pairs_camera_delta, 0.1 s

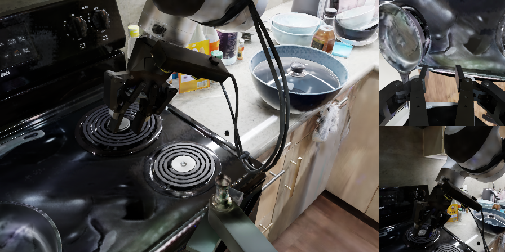R -112 -1 627, -41 85 34, 71 6 70, 42. Camera 667, 0 -78 -63

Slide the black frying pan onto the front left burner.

position x=-6 y=+2 z=-5 rotation rx=-1.9 ry=+0.4 rz=+0.4 grip=+1
